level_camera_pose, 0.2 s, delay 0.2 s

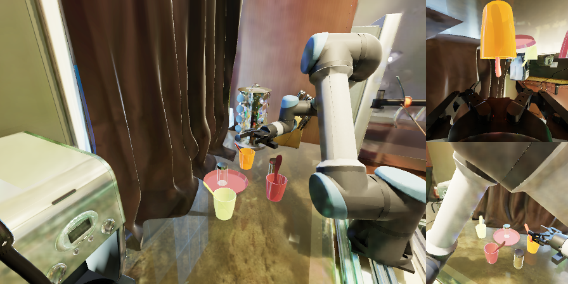R 164 356 890, -85 8 -52, 52 0 -85, 85. Camera 504, 0 39 92, 100 -1 0
R541589473415508448552500415085

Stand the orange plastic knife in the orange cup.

R544582474415509448552500415085
